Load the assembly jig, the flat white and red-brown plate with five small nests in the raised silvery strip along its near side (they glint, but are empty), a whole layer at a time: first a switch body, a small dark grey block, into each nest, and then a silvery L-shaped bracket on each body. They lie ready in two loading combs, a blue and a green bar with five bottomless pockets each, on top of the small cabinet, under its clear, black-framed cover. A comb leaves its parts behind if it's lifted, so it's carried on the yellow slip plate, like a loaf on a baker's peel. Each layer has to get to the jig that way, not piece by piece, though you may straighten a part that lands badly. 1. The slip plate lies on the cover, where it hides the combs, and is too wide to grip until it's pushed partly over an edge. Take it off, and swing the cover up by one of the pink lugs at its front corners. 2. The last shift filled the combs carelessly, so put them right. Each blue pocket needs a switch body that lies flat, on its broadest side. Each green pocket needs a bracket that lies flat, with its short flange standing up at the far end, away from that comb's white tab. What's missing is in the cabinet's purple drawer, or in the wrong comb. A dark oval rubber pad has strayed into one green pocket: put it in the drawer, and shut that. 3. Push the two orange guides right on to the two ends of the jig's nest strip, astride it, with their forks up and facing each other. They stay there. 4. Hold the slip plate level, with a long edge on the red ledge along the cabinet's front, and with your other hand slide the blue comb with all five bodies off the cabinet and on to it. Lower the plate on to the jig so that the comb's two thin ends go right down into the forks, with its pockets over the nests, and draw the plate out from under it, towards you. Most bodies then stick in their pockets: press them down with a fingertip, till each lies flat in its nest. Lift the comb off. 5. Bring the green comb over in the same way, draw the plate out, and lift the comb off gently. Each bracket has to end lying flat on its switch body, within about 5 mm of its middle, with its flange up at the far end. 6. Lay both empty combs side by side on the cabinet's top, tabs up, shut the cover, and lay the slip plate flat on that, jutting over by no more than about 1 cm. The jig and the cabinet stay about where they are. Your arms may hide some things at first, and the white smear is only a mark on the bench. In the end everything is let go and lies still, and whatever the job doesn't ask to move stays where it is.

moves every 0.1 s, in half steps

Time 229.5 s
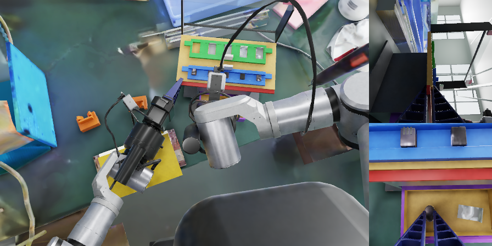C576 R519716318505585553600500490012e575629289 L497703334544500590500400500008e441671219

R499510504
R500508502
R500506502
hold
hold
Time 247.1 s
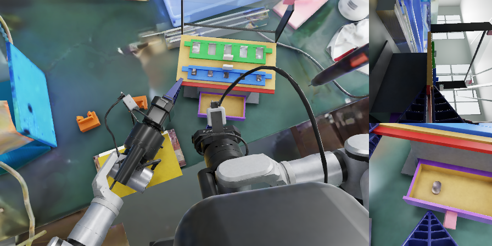C576 R518717309488567573599500516000e588655267 L497703334544500590500400500008e441671219

R503500533
R508498547
R509496549
R508496547
R508496545
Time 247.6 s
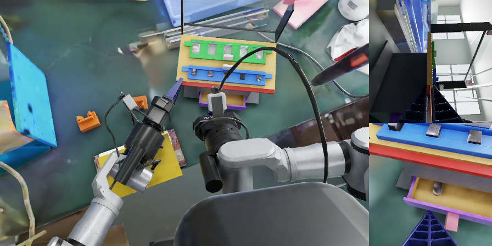C576 R518717317488567573599500516000e589652269 L497703334544500590500400500008e441671219

R507498530
R506498526
R504498526
R506496526
R505496522
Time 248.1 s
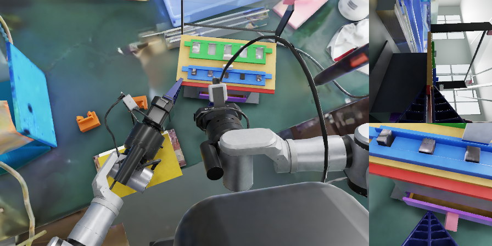C576 R519717324488567573599500516000e589650271 L497703334544500590500400500008e441671219

R504496517
R503496513
R503496513
R503496513
R505496515
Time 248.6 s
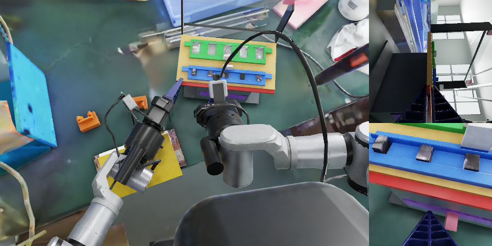C576 R519717326488567573599500516000e589650272 L497703334544500590500400500008e441671219

R505496515
R505496515
R505496513
R505494513
R505492513
R505492513
R505494513
R505494513
R505492513
R507492514
R507492514
R505492513
R505492513
R507492514
R507492514
R510472492
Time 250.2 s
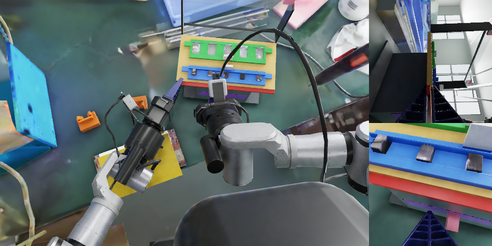C576 R519718326487568572599501517000e589649272 L497703334544500590500400500008e441671219

R515454469
R508460467
R513470462494484499500 L500500500500500500514
R528468459487470493500 L500500500500500500505
R536466459487464493506 L500500500500500500515
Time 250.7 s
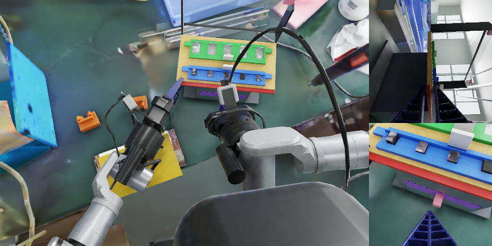C576 R525708316481572567595498530000e600642272 L497703334544500590500400500017e441671218

R533466465489464493506 L500500500500500500510
R535478473488466491509 L487500474500500500507
R533482483487466493508 L475500447
R537484490487466493512 L467504447496500507500
R539486493488466491509 L472500461493498513500
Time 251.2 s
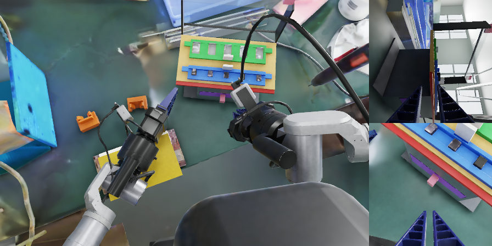C576 R534704310467581548580497559013e615622271 L492704326543504590503400503024e437670210

R541488493488466491512 L478496479489496522505
R543490492488468491508 L484496490483496529505
R545490494490468491512 L484490496483496531506
R543492493487468493508 L484490496483496531500
R529494500493482494505 L482494498483496531505
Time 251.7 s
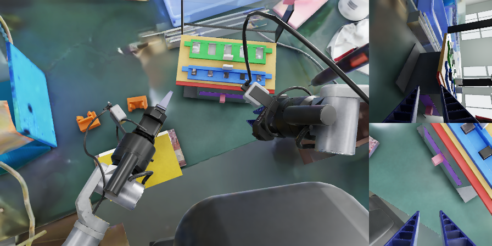C576 R543702307462588528559500581029e621606269 L488705324536530589529406520032e433669204

R510496509 L482492500483496531500
L482492500482496533505
L485488503483496531500
L485490503483496531505
L485492501483498531500
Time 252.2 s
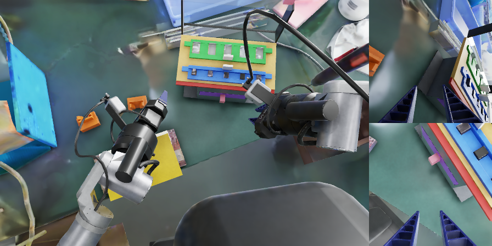C576 R544702307462588528559500581029e621605268 L483705323520554582553424538039e434669209

L487494501483498531505
L487494501483496531500e523504551
L489494502483496531505
L489496502483498531500
L487500501482498533505
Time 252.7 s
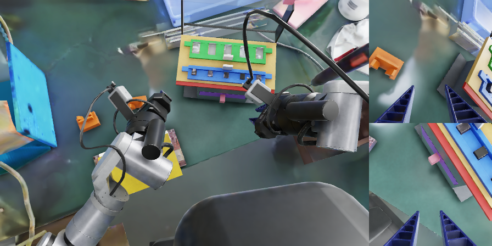C576 R544702307462588528558500581029e621605269 L479706322499571571570450551046e438669222

L484504500482496533500
L483506502482510525508e491478557
L479510501479524518507e462470547
L465510502479526518510
L469512501480526516507
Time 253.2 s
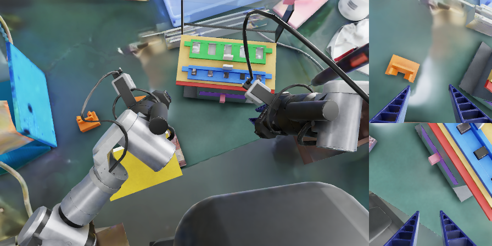C576 R544702307462588528558500581029e621605269 L474709321494582557585474546058e436664235

L469516501482526516510
L469518501480528516507
L471518501480524514510
L472514504485518511507
L479512501489516510500
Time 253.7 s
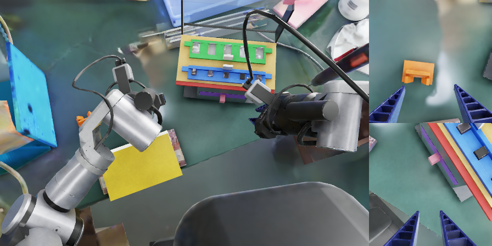C576 R544702307462588528558500581029e621605269 L468713320495589545595491529072e431658241

L487506503495510505500
L491506502495508505507
L489506502493508504507
L488506499493508504500
L487506501495508505500
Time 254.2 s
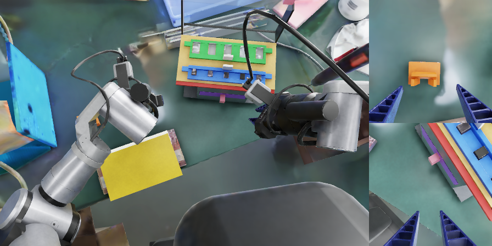C576 R544702307462588528558500581029e621605269 L466715320495592540598496521078e430656243

L487506501494510507500
L490506500492510506500e490482516
L494504501495504503500e491486512
L495500505
hold
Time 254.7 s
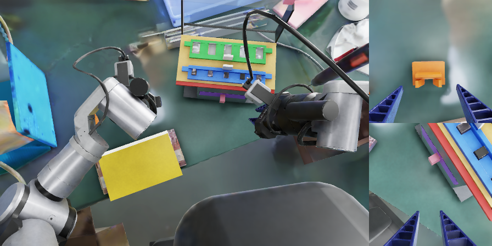C576 R544702307462588528558500581029e621605269 L464717320494593536599500516078e429654246

hold
hold
L496516507502500500492
L493530513502500500492
L494526507498500500495
L497522505
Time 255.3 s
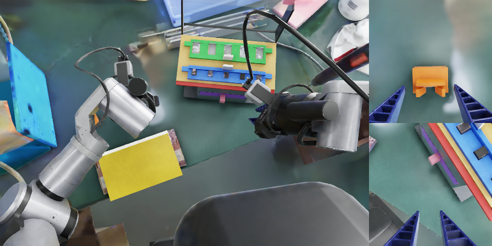C576 R544702307462588528558500581029e621605269 L463720322494593537599500517071e430654246

L498522508
L498520508
L499510504
L499508504
L501510506
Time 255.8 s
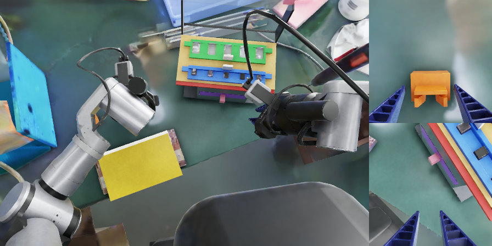C576 R544702307462588528558500581029e621605269 L463725323494593536599500517071e431655246

L499512504
L501510504
L499510504
L501508504
L500504502502500500482
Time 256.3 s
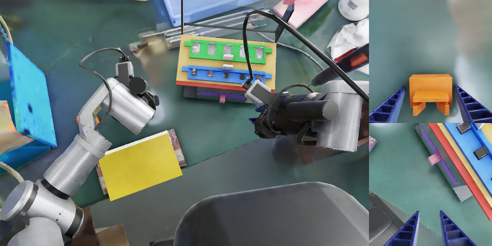C576 R544702307462588528558500581029e621605269 L463727324494593537599500517068e432655246

L501502502502502500482
L502502500500502500490
L499502498
hold
hold
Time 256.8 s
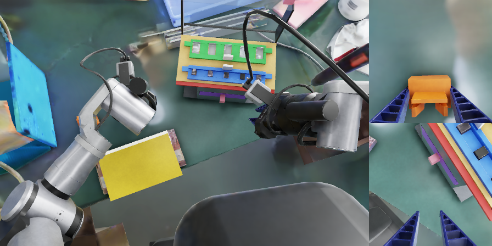C576 R544702307462588528558500581030e621605269 L463727325494593537599500516056e432655246

L499502498500500502484
L499502498500500500484
L499502498500500500484
L500500500
L500500500
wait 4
L502480499
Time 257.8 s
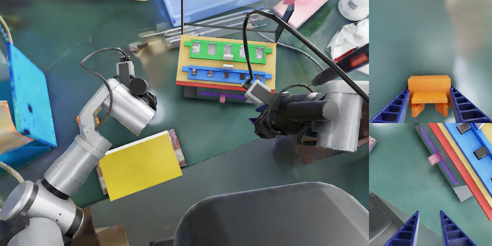C576 R544702307462588528558500581030e621605269 L463727325494593538599500516056e432655246

L507458497498502500490
L540458497502516499490
L567470495504530499490
L562486490502526499490
L560486491502526499490
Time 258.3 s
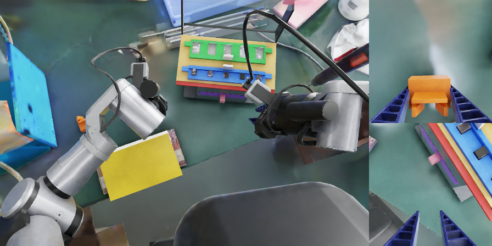C576 R544702307462588528558500581030e621605269 L471722321499593536600500502056e432655247

L568486489502530499490
L566486491503526497490
L562486488504526499490
L568486483504532499490
L563488486503528497490
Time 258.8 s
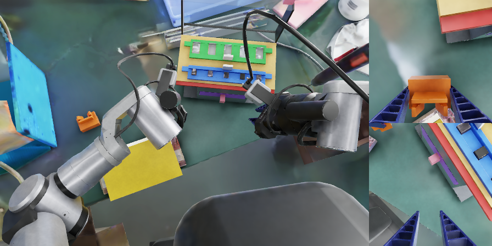C576 R544702307462588528558500581030e621605269 L487720315509593535597500475056e435655248

L555490482503528497490
L561492469502536499490
L559496460502542499490
L548496462502542499490
L539500458502540499490
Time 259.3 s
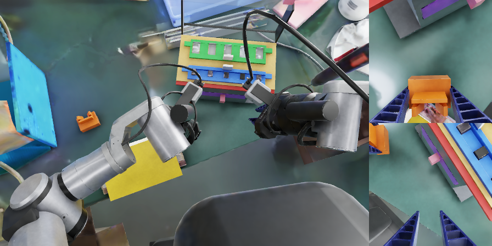C576 R544702307462588528558500581030e621605269 L499720306520593531584500445056e435655248

L538502453500540498490
L534502450500540498490
L531502456503536497490
L523500470501522496490
L518502475500518498490
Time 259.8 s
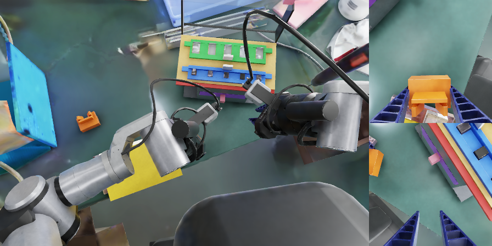C576 R544702307462588528558500581030e621605269 L505722296528593524566499425056e432655247

L517502479502520499490
L520502478500520498490
L516500483500516498490
L510504494502508499490
L506506501
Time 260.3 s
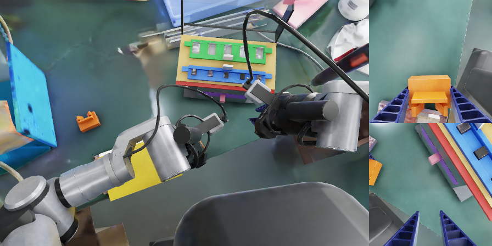C576 R544702307462588528558500581030e621605269 L508724291531593520555500416056e432655247

L506508501
L506508499
L508506502
L506506501
L506502501
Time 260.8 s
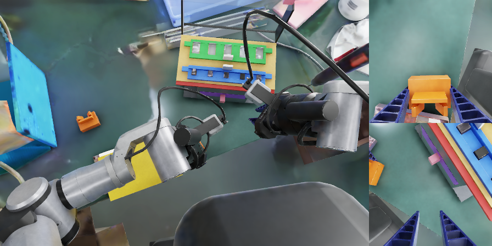C576 R544702307462588528558500581030e621605269 L508727291531593520555500417056e432656246

L506500501
L508496502
L508496502
L506496501
L506496501
L508496502
L506496501
L506496501
L506498501
L506498501
Le496494507
